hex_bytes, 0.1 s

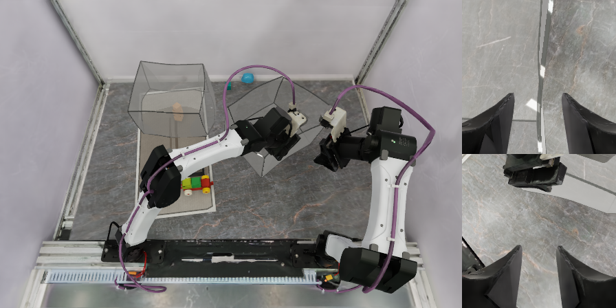R 245 706 394, -61 64 47, 62 1 78, 38. L 158 824 489, 57 71 42, 59 0 -81, 50. Camera 966, -1 87 49, 100 1 0

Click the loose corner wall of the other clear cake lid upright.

7FC8017FE8008008008CF7E98008087FE7F3805765
